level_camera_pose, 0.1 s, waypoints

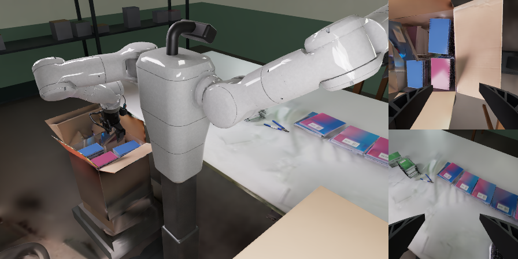R 546 330 874, 16 81 57, 96 0 -28, 89. L -379 735 1155, -11 98 18, 73 21 -65, 88. Camera 779, 0 52 86, 100 0 0
R637583468516581557596500472089 L405684539489598518573521435088

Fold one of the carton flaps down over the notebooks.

R637583468516581557596500473090 L416693535486598515574520435090
